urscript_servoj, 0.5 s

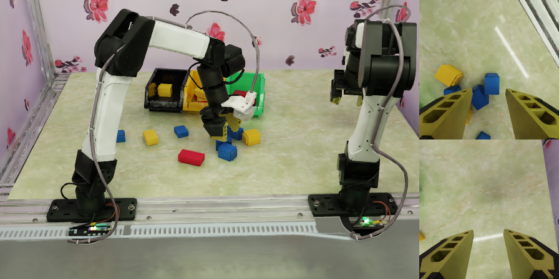R joints -10 75 56 -49 0 0, 291 -355 121, 37 -6 -93, -17 -98 0, 48. L joints -51 111 86 -58 19 75, 212 -23 74, -18 -29 -94, -82 57 -2, 52. Camera -835 50 748, 83 -2 -55, -2 -100 0
servoj([-0.1701, 1.3176, 0.9824, -0.8481, -0.0058, 0.0031]) # right
rq_move(125) # right
servoj([-0.8815, 1.9340, 1.4932, -1.0125, 0.3261, 1.3097]) # left
rq_move(113) # left

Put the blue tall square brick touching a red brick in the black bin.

rq_move(123) # right
servoj([-0.8819, 1.9280, 1.4949, -1.0308, 0.3257, 1.3090]) # left
rq_move(110) # left
